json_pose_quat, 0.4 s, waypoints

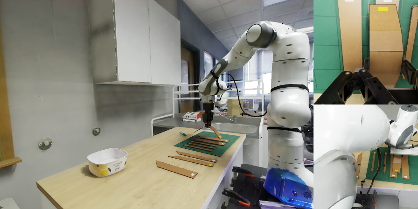R 407 -287 120, 2 1 -100, 7 100 1, 51. Camera 49 797 362, 60 -80 -7, -80 -60 -4
{"arm": {"position": [0.407, -0.287, 0.120], "rotation": [0.008, 0.035, 0.999, 0.005], "gripper": 0.051}}

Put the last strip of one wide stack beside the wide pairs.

{"arm": {"position": [0.403, -0.421, 0.110], "rotation": [0.000, 0.029, 1.000, 0.001], "gripper": 0.011}}
